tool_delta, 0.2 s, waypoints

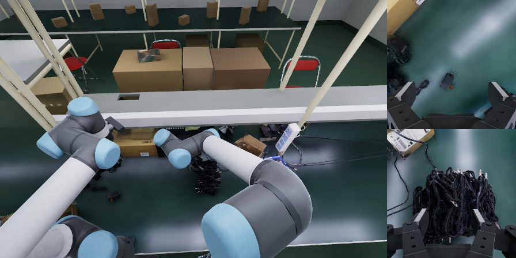R 32 798 460, 59 81 3, 0 4 -100, 51. L -355 650 418, 0 100 1, 78 1 -63, 85. Camera 967, 0 75 66, 100 0 0

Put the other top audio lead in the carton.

R494498512497508498506 L500500500
